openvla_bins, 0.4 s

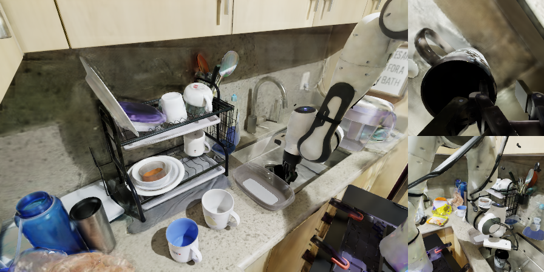R 364 190 915, 3 83 56, -10 56 -83, 39. Camera 791, -1 -86 -52

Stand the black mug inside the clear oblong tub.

128 127 127 128 129 129 0
